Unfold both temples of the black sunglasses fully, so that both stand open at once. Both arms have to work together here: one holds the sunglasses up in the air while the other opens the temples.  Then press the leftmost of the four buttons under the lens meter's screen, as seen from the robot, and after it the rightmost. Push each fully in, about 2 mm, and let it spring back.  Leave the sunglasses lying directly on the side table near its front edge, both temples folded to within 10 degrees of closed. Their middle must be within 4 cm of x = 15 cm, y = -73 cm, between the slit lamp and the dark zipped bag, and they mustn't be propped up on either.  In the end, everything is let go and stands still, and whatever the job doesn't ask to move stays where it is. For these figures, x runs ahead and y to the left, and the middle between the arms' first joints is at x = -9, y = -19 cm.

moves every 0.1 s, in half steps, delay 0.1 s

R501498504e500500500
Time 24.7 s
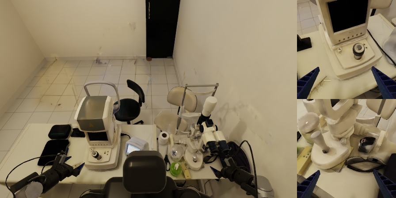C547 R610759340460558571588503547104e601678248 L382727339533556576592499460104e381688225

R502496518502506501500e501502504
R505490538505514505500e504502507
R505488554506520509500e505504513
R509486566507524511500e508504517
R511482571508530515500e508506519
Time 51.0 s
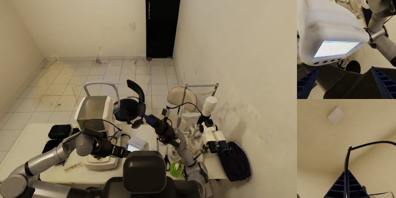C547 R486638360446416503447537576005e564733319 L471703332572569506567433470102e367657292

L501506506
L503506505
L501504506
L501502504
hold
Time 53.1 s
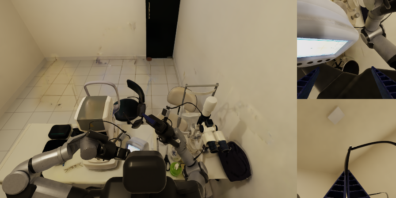C547 R486638360446416503447537576005e564733319 L477703327572569506568432471102e369654295

L515500492
L513500493
L511500493
L505500497
L506500499
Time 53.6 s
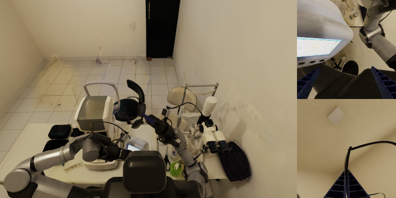C547 R486638360446416503447537576005e564733319 L480703326572569506568432471102e370653297

L508502498
L509502496
L507502496
L508502498
L508502498
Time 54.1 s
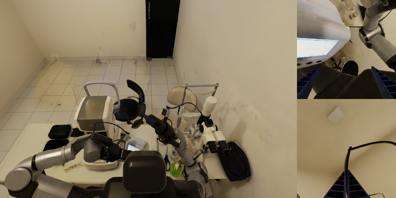C547 R486638360446416503447537576005e564733319 L482703326572569506567432471102e371652298

L507502496
L505502497
L504502501
L503504503
L503504505
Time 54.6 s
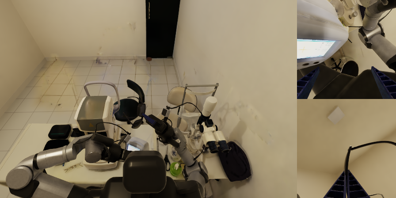C547 R486638360446416503447537576005e564733319 L483703326572569506567433470102e372652299

L503504505
L502506508
L502506508
L501504504
hold
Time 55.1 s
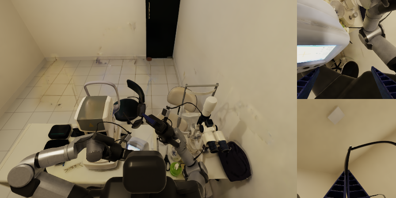C547 R486638360446416503447537576005e564733319 L484704327572569506567432470102e372652299

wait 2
L497494497
L494484491
L462458511502486491500
L432440533502474483500
L427436546501474485500
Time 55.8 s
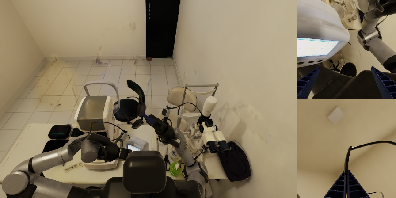C547 R486638360446416503447537576005e564733319 L476697329575565513566429476102e369655293

L434434552502476489500
L445430562502478491500
L452430567501482494500
L462430573501484498500
L469428577502486500500
